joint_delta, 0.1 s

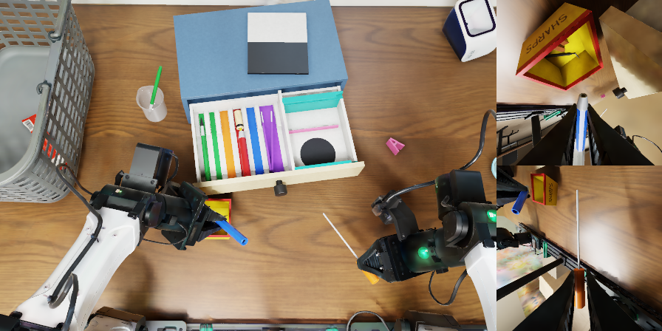R joints -6 62 44 -79 -36 -21, 127 -159 147, -5 59 -81, 25 -78 -58, 14. L joints -13 76 38 -38 41 -74, 207 92 102, 4 -67 -74, 82 -40 41, 14. Camera 33 39 898, 33 0 -94, 0 -100 0

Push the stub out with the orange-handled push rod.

R714578610488392758486 L498502496500498497486
